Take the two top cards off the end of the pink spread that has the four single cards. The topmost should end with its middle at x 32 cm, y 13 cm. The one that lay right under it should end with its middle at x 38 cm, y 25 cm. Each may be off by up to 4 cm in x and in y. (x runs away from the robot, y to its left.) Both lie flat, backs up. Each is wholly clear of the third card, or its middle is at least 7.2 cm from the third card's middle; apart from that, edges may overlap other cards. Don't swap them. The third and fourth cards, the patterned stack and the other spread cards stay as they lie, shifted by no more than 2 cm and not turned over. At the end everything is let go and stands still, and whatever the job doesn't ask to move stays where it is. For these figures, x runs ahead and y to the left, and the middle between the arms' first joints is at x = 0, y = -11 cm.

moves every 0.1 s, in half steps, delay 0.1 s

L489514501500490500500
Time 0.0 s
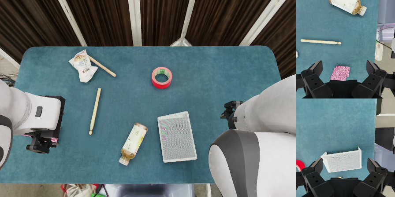C568 R559636278501600502497502400085e555553158 L434635279503600502499502400085e430553159

L477528501500478500500
L462544503500468500500
L458550505499464501500
L456550507499462501500
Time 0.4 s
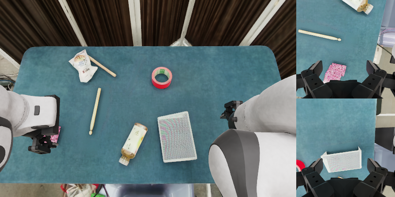C568 R559636278501600502497502400085e555553158 L429641279503600502517501402085e432553161

L456550507500462503500
L458550505500462503500
L459550504500464503500
L458550505500464503500
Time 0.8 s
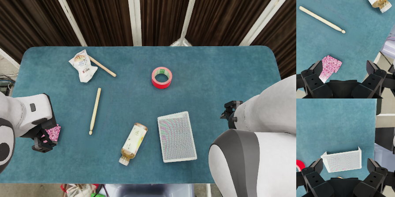C568 R559636278501600502497502400085e555553158 L419652280502600502547501412085e435550167

L456550507501462501500
L456552504499462501500
L458552505499462501500
L459550506499462501500
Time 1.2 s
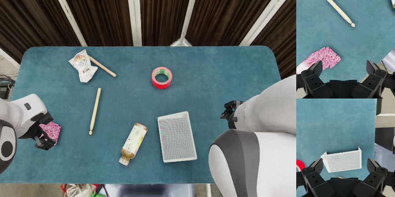C568 R559636278501600502497502400085e555553158 L410663280501600501570500429085e436547176

L459550506500462503500
L459552504500462503500
L461554505500464503500
L463556505499464501500
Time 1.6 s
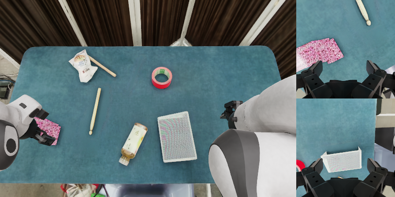C568 R559636278501600502497502400085e555553158 L402673281499600501587501451085e434545188

L463556505499462501500
L465556506500462503500
L468556506500462503500
L483534504500478500500
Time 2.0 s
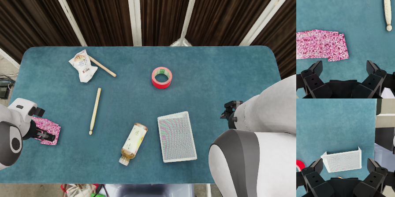C568 R559636278501600502497502400085e555553158 L395685282498600500598502478085e430545200

L488530505500486500500
L488528505501482501500
L486542501499480501500
L492530500499490501500
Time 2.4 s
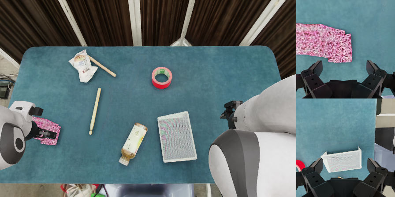C568 R559636278501600502497502400085e555553158 L393690282498600500599502489085e427545206

L495516503
L496512502
L497522500
L497522500
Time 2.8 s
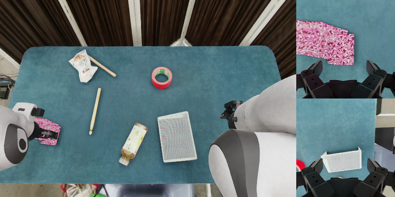C568 R559636278501600502497502400085e555553158 L392695282498600500600502491085e424547212

L496516502
L496512502
L496514502
L497514500
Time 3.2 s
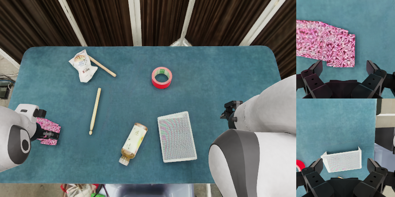C568 R559636278501600502497502400085e555553158 L392698282498600500600502491085e423547215

L497508500
L497502500
hold
hold
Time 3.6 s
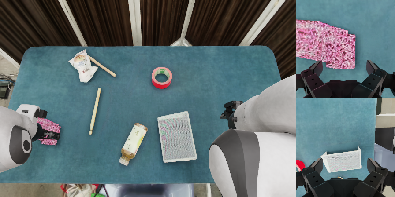C568 R559636278501600502497502400085e555553158 L392699282498600500600502491085e422548217

L498514509500498500479
L498524514500498500479
L498530517500500500483
L499524513500500500492
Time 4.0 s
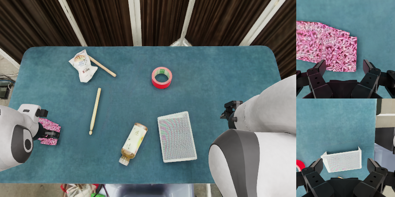C568 R559636278501600502497502400085e555553158 L392702284498600500600502492068e420549220

L499514510
L500508506
L500510506
L500512503
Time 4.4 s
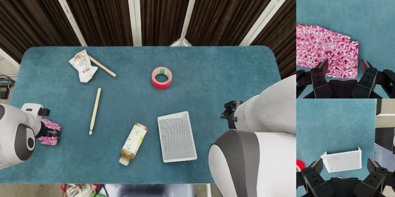C568 R559636278501600502497502400085e555553158 L392705285498600500600502492064e418551224

L500516503
L500514503
L500510503
L500504503
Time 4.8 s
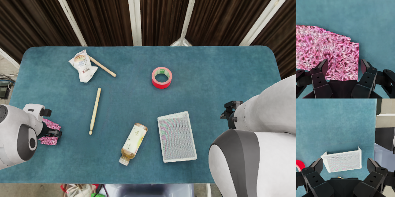C568 R559636278501600502497502400085e555553158 L392707286498600500600502492064e417552226

hold
hold
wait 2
L500502500500500500460
L500500500500500500460
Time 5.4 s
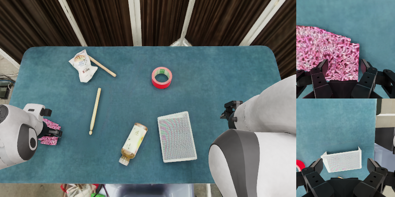C568 R559636278501600502497502400085e555553158 L392708286498600500600502492060e417552227

L500500500500500500460
L501500499500500500460
L501498499500500500460
L501496499500500500460
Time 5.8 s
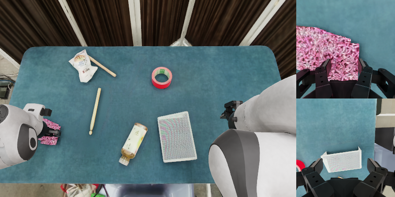C568 R559636278501600502497502400085e555553158 L391708286498600500600502492052e417552226

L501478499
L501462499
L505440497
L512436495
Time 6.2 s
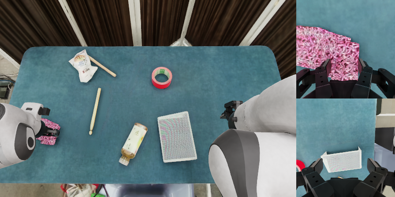C568 R559636278501600502497502400085e555553158 L391703286497600500600503492052e419550223

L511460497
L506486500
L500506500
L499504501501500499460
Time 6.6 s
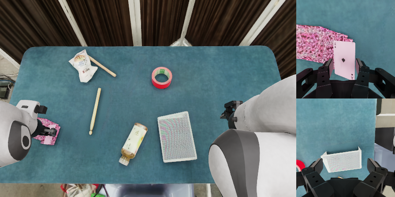C568 R559636278501600502497502400085e555553158 L393697285498600499600502492036e423547215

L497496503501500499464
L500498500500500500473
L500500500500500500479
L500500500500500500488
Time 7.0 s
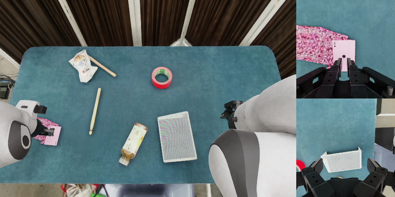C568 R559636278501600502497502400085e555553158 L393696285498600500600502492003e423548216

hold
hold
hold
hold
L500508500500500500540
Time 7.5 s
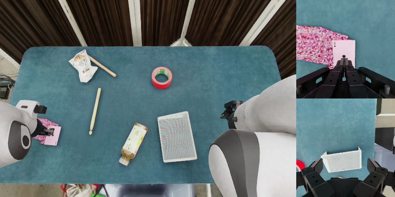C568 R559636278501600502497502400085e555553158 L393696285498600500600502492001e423548216

L500514500500500500540
L499522501500500500540
L496524502500500500540
L495524503500498500540
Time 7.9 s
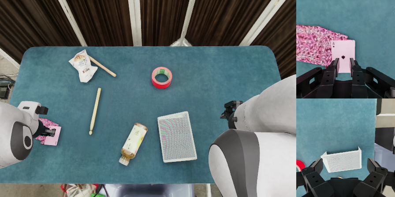C568 R559636278501600502497502400085e555553158 L393699285499600500600501492026e422548218

L495524503501498501535
L496516502501500501526
L497514500501500501518
L497512500499500501509
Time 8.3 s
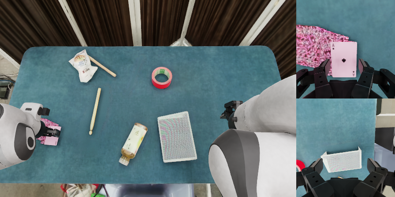C568 R559636278501600502497502400085e555553158 L392703285499600500600501493060e419550222

L497514500
L499516501
L499514504
L499512501
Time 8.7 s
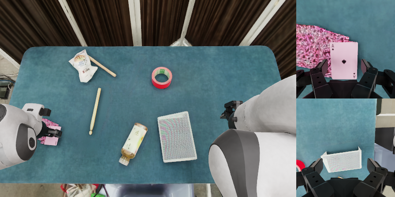C568 R559636278501600502497502400085e555553158 L392706285498600500600502493065e418551225

L499510501
L499510501
L499508501
L499504501
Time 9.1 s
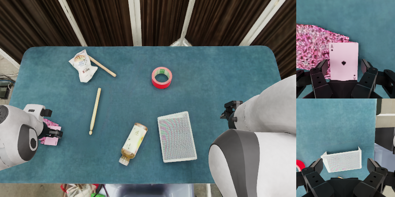C568 R559636278501600502497502400085e555553158 L392708285498600500600502493065e418552226

hold
hold
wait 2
L499500501500500500460
L499500501500500500460
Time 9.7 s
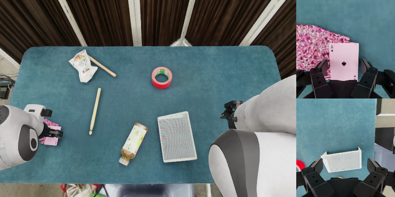C568 R559636278501600502497502400085e555553158 L392708285498600500600502493061e417552227

L500500500500500500460
L501500499500500500460
L501502499500500500460
L501502499500500500460
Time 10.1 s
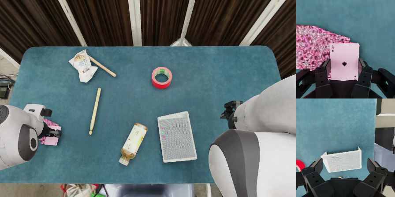C568 R559636278501600502497502400085e555553158 L392707285498600500600502493052e418552226

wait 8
L500498500
L500494500
L500488500
L501484499
L506480500
L508482500
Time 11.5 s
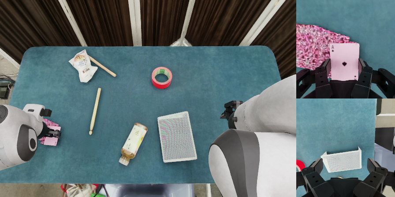C568 R559636278501600502497502400085e555553158 L392706285498600500600502493052e418551225

L507490501
L501494501
hold
hold
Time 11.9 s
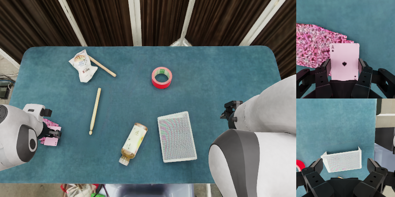C568 R559636278501600502497502400085e555553158 L393704285498600500600502493052e419550223

L499498501
L499498501
L499498501
L499498501
L500498503
hold
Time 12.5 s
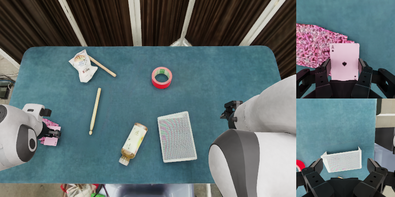C568 R559636278501600502497502400085e555553158 L393704285498600500600502493052e419550223

hold
hold
hold
L510500495500512500490
L518500492500522500490
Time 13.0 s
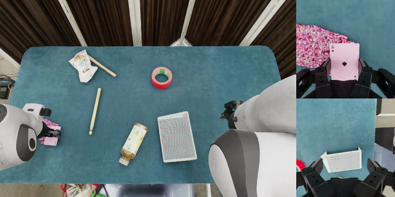C568 R559636278501600502497502400085e555553158 L393704285498600500600502491052e420550223

L526500486500532500490
L526498486501538501490
L529500486501538501490
L530500484501538499490
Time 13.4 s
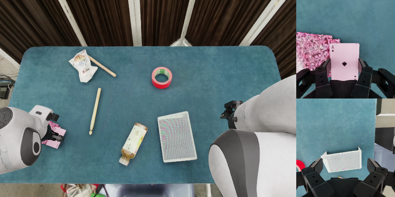C568 R559636278501600502497502400085e555553158 L400704282498600500593502464052e422549221

L533500484501538499490
L532498486501538499490
L532498486501538501490
L532500486501538501490
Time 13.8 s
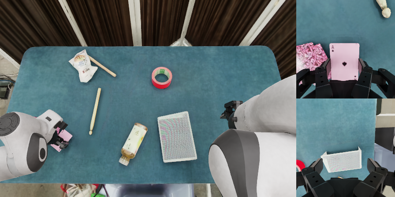C568 R559636278501600502497502400085e555553158 L406704279499600501579501439052e424548218

L532500486501538501490
L533500484500538500490
L532498486500538500490
L532500486501538499490
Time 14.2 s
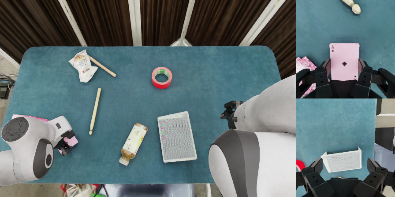C568 R559636278501600502497502400085e555553158 L412704276499600501561501421052e426548216

L532500486503538500490
L532502486503538500490
L532504486500538500490
L530506487500536500490
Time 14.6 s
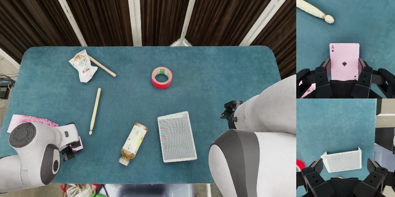C568 R559636278501600502497502400085e555553158 L418704273499600502536502407052e429547215

L517504493500522500490
L512506495503520500490
L512510495500526500490
L517512493500522500490
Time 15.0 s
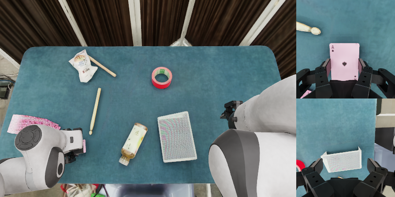C568 R559636278501600502497502400085e555553158 L422705271500600502514502401052e430547215

L512512495500518500490
L508508500503516500490
L510512495501516499490
L511512497500508500490
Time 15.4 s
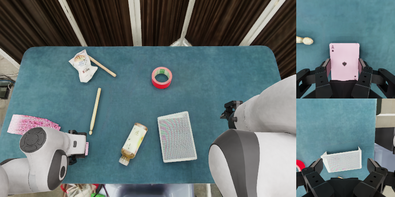C568 R559636278501600502497502400085e555553158 L424707270500600502503502400052e429548217

L508512497
L504506501
hold
hold
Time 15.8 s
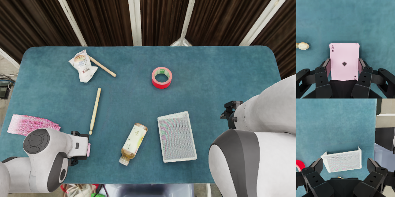C568 R559636278501600502497502400085e555553158 L426709270500600501501501400052e428548219

hold
L501500501503500500514
L501500501503500500514
L500498500500500500514
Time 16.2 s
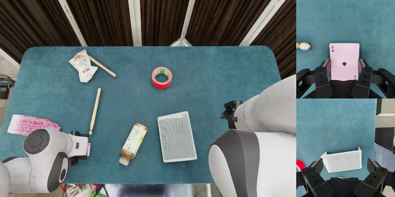C568 R559636278501600502497502400085e555553158 L426709270500600503501503400058e428548219

L500496500500500500508
L501490501499500510500
L507486498500500521500
L508486497498500536500
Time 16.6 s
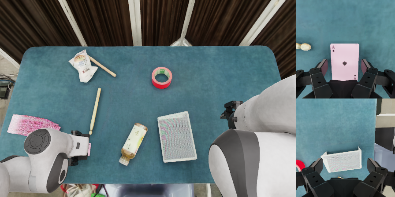C568 R559636278501600502497502400085e555553158 L427708270497600502501502400066e429548218

L508484500498500547500
L509486502499500555500
L510488507502500558500
L513492509504500552500
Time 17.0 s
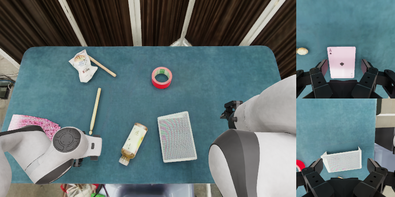C568 R559636278501600502497502400085e555553158 L428706269473596499500499400066e431548217

L517502505501500541500
L507506498498498520500
L504506504500498518500
L506504503501500520500
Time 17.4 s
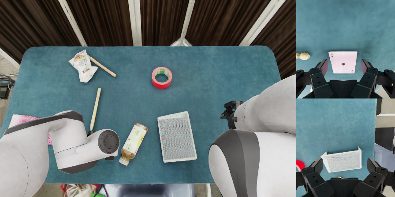C568 R559636278501600502497502400085e555553158 L431706270449586500501500400066e437550223

L506504500500500518500
L511508502
L496506502
L494506500
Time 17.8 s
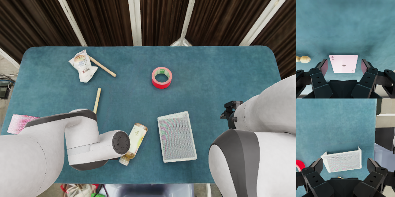C568 R559636278501600502497502400085e555553158 L431707270442582499501500400066e438551227

L503508500
L501504501
hold
hold
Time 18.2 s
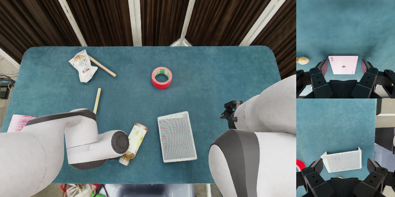C568 R559636278501600502497502400085e555553158 L432708270442582499501500400066e438552228

hold
L501500501500500500460
L500500503500500500460
L500500503500500500460
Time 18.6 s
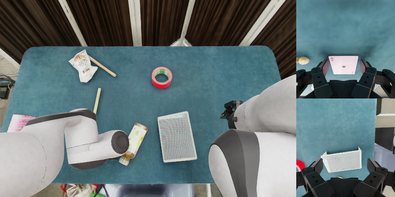C568 R559636278501600502497502400085e555553158 L432708270442582499501500400058e438552228

L499502501499500499460
L500504500499500499460
L500504500500500500460
L501504499500500500460
